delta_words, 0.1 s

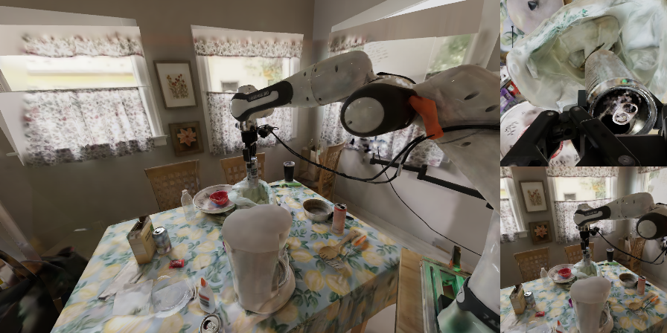R -14 288 770, 0 100 0, -29 0 -96, 57. Camera 663, -2 36 93, 100 7 0

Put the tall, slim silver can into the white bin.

R right 1 down 7 tipaway 0 close 1
